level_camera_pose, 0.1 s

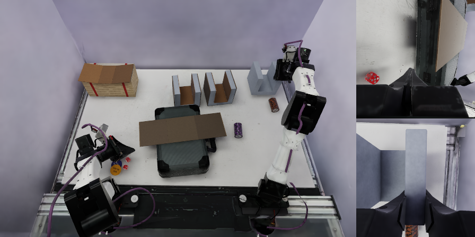R 493 829 780, -2 69 73, 100 2 0, 25. L -224 871 402, 60 48 64, 57 -82 8, 0. Camera 949, -2 84 54, 100 2 0
R623707445498569573600502500025 L444718350560548564557418508000

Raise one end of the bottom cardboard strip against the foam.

R617691433498569572600503500014
